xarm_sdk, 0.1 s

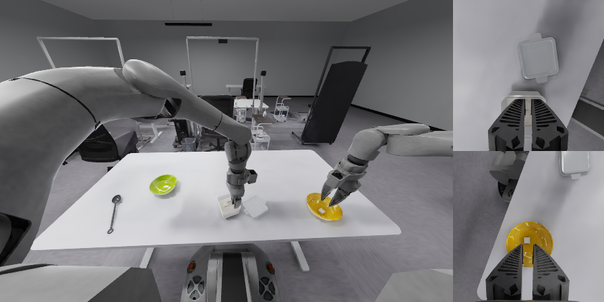R 264 -451 88, 0 0 -100, 90 43 0, 27. L 277 -15 31, 0 0 -100, -93 -36 1, 16. Base. Camera -114 27 615, 84 1 -55, 1 -100 0
right.set_servo_cartesian([263.8, -450.9, 88.0, 179.9, -0.2, 115.3])
right.set_gripper_position(190)
left.set_servo_cartesian([276.8, -14.7, 31.4, 179.7, 0.0, -68.8])
left.set_gripper_position(113)
base.move(0.0, 0.0, 0.0)

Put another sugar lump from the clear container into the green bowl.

right.set_servo_cartesian([263.6, -450.7, 88.1, 180.0, -0.2, 115.3])
right.set_gripper_position(200)
left.set_servo_cartesian([276.8, -14.7, 31.4, 179.8, -0.1, -68.8])
left.set_gripper_position(56)
